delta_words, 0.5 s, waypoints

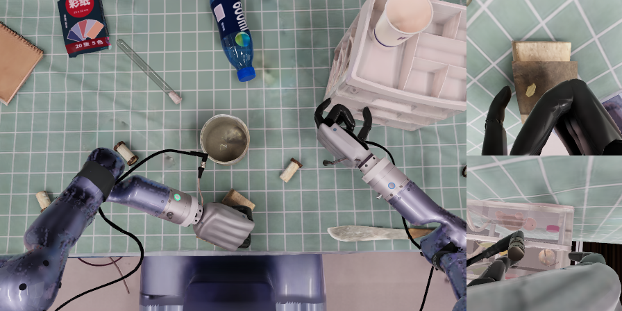R 223 717 184, 32 47 82, -95 12 30, 67, tips -1 85 132, -11 139 147, -13 78 80, -33 85 79, -50 86 72. L -25 782 -56, -4 100 -5, 81 1 -59, 88, tips 20 75 138, 33 150 145, 29 86 80, 43 86 70, 61 88 61. Camera 801, -2 99 11, 100 2 0

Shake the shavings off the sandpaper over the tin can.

R right 0 close 46i500500500 L away 1 close 11t499503498i501496500
